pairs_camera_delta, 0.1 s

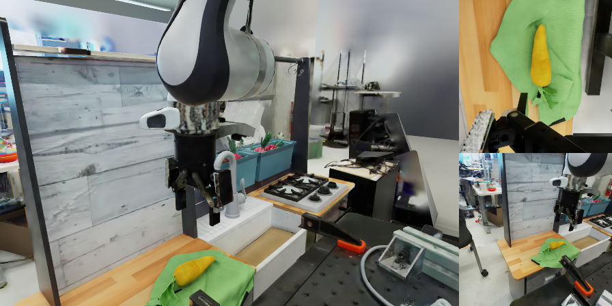R -60 121 524, 0 97 25, 76 16 -63, 85. Camera 409, 0 -97 -24

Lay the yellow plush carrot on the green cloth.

done
